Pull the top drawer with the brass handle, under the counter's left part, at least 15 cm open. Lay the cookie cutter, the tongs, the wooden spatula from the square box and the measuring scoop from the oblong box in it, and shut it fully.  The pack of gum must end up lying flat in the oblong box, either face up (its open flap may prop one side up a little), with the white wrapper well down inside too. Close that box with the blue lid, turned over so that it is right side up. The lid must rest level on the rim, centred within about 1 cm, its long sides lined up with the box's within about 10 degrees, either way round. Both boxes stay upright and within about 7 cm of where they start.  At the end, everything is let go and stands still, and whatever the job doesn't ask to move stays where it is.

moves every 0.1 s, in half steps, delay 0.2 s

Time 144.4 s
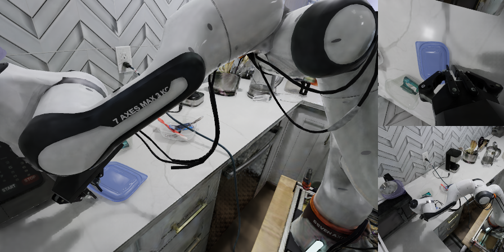C531 R443610332515596524458528414018e548511337

R498520500499500508500
R498516500497500508500
R500516500498500506500
R502516500
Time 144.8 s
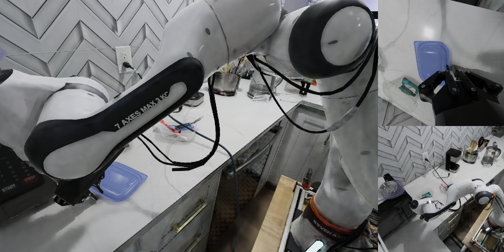C531 R443612332514596524457528414018e547512337

R502516500
R502516500
R504514500
R506514502
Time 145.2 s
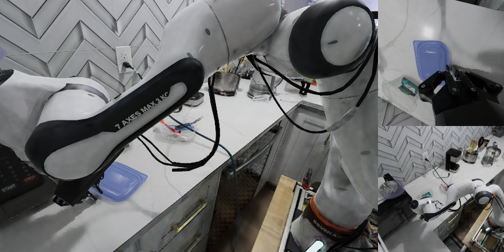C531 R442612332513596524457527414018e547512337

R506514502
R506514502
R506514502
R506514502
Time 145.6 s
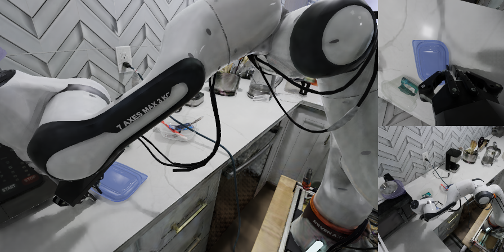C531 R442612332512596524457527414018e548512337

R506514502
R506514502
R506514502
R506514502500500502492
R506514502500500502492
R506514500500500502488
R506512498498500502493
R506512498498500500495
R504512494
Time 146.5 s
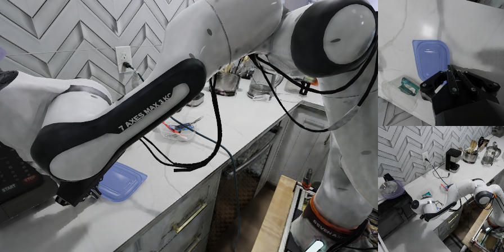C531 R442612333512596524457527414006e548511337

R504512494
R504512494
R504512494
R504512494
R504512494
R504512494
R504512494
R504512494
R504512494
R504512494
R504512494
R504512494
R504512494
R504512494
R504512494
R504512494
R504512494
R504512494498500500490
R504512494
R504512494
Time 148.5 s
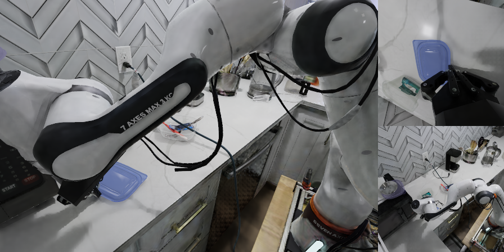C531 R443612333511596524457527414003e548511337

R504512494
R504512494
R504512494
R504512494
R504512494
R504512494
R502506494
R502500494
R502492494
R502486494
R502478494
R502472494
R502466496
R502458496
R502458496
R502460494
R504464494
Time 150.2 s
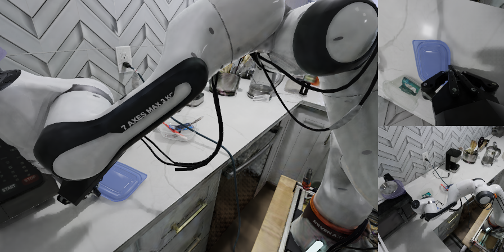C531 R442612333511596524456527414002e549510337

R504468494
R506470494
R506470494
R506472494
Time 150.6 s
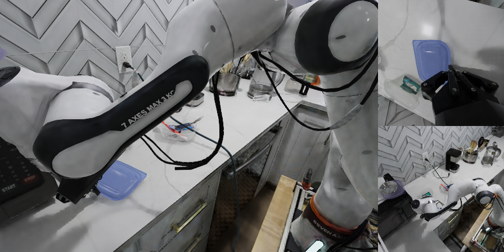C531 R442611333510596524456526414002e549510337

R504478496
R502488496
hold
R498504500
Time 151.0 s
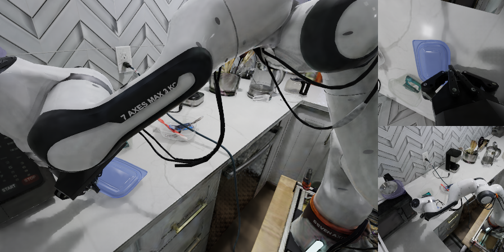C531 R443607332511596524456526414002e550509336

R498506502
R496506500
R496506500
R496506498
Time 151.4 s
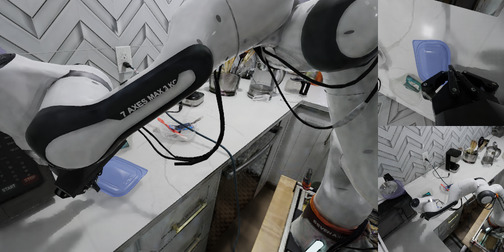C531 R443606333512596524457526414001e550509336

R496506498
R496504498
R496502500
R496502500
hold
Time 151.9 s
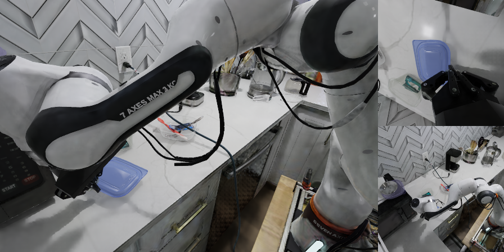C531 R443607332512596523457526414001e550509337

hold
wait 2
R500474500
R500450500
R502418500
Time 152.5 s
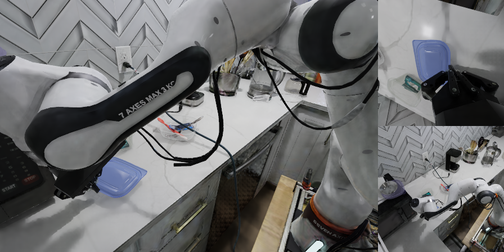C531 R443607332512597523457526414001e550509337

R504392500
R509382509500494500499
R513380517500488500499
R515416543500468498499
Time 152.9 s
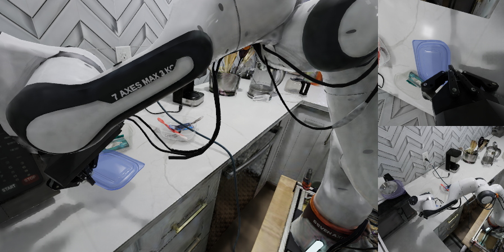C531 R441597332511597523457526414001e551508336

R518452565498452498499
R520484582498442498499
R524504590498436500499
R524510588498434502499
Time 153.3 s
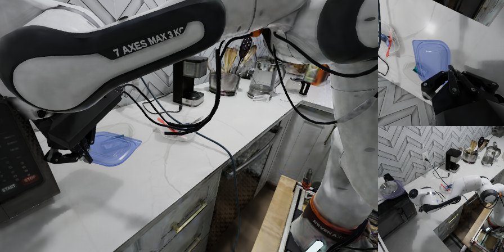C531 R441585338509597524471525408001e555505337

R526508584500432504499
R528506582500430504499
R530504580500430504499
R530502580500430504499
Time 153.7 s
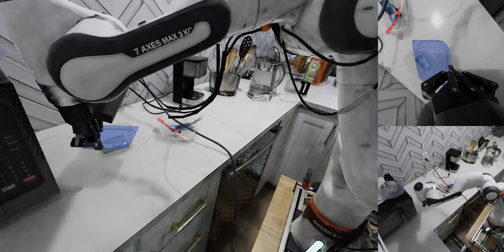C531 R442586352502597522503522403001e560502341

R530502580502432506499
R527502568502440506499
R526502556502450506499
R522500530502468504499
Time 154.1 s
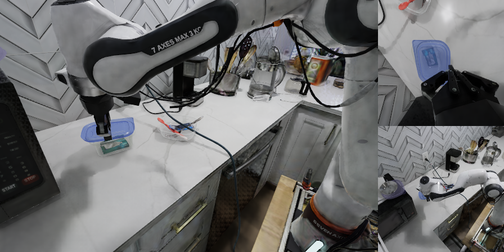C531 R443587365494598520536520409001e565499344

R517498511504482504499
R514496499504490504499
R512496495504494506499
R512494497504496506499
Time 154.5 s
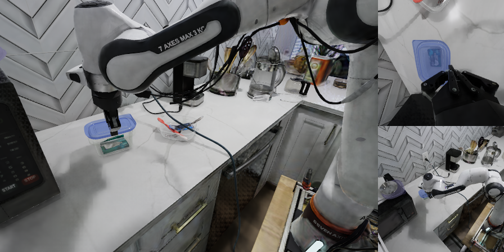C531 R445588371491598518550520416001e568498346

R514494501504498506499
R516496501
R514500501
R510502501
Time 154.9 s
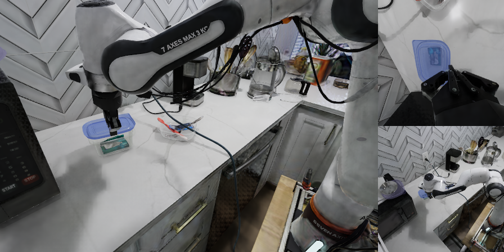C531 R445587370489598518551522417001e569497345

R504504500
hold
R496502502
R494502502
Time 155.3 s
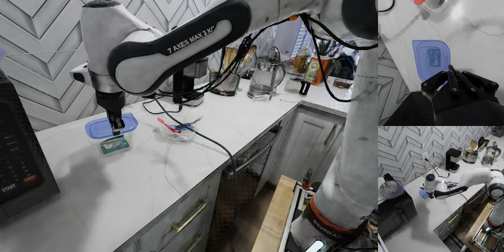C531 R447587370488597519551523417001e571495343

R494500502
R494500502
R494500502
R494500502
R494500500
R494500500
R494500500
R494502498
R494502498
R496504498
R496502498
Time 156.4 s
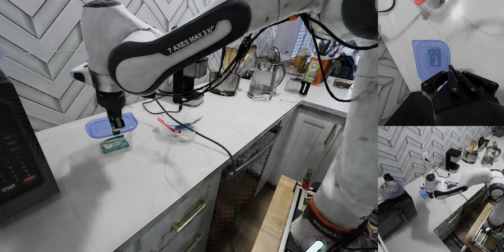C531 R447587371488597519551523417001e571495343

hold
hold
hold
hold
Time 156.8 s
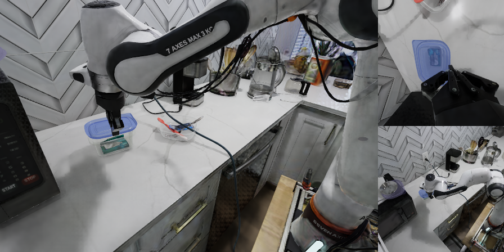C531 R446587370488597519551522417001e571496344

R504500502
R504500502
R504508500
R502518500
R502526498
R500532500
R500530500
